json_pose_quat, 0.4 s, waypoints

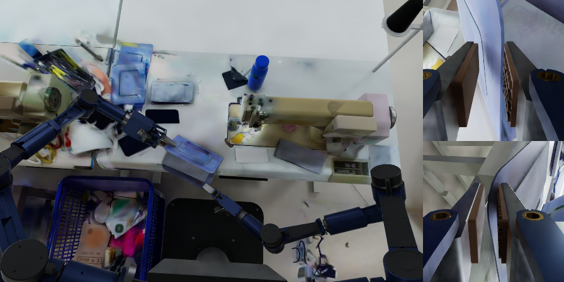R 270 38 6, 55 69 -46, 29 37 89, 8. L 414 184 85, -34 -82 -46, -52 57 -63, 15. Camera 144 20 1174, 26 1 -97, 5 -100 0
{"right": {"position": [0.270, 0.038, 0.006], "rotation": [0.171, 0.281, 0.808, 0.488], "gripper": 0.008}, "left": {"position": [0.414, 0.184, 0.085], "rotation": [0.287, 0.163, -0.839, 0.432], "gripper": 0.015}}

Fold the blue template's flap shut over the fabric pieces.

{"right": {"rotation": [0.169, 0.281, 0.808, 0.489], "gripper": 0.004}, "left": {"position": [0.401, 0.188, 0.073], "rotation": [0.246, 0.093, -0.854, 0.448], "gripper": 0.021}}
